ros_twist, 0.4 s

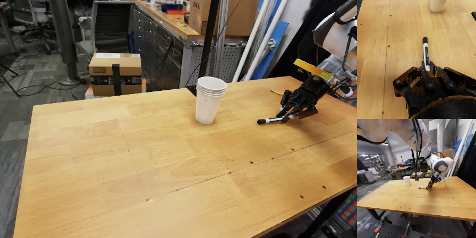R 546 -185 15, 0 60 -80, 100 -1 -1, 17. Camera 99 393 383, 76 -32 -56, -32 -94 10

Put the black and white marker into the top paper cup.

twist: {linear: {x: -0.001, y: -0.001, z: 0.000}, angular: {x: 0.00, y: 0.00, z: 0.01}}
gripper: {position: 0.000}
